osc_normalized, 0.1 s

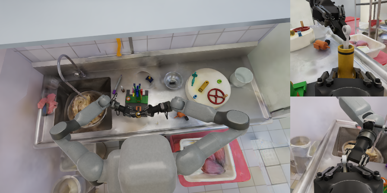R 333 -5 188, -4 88 -47, 98 12 14, 10. L 344 5 107, -35 -86 -38, -91 41 -8, 38. Camera 75 -44 1285, 34 -2 -94, -10 -100 -2

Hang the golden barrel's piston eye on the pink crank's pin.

[0.001, 0.001, -0.014, 0.000, 0.000, 0.000, 1.00, 0.000, 0.000, 0.000, 0.000, 0.000, 0.000, 1.00]
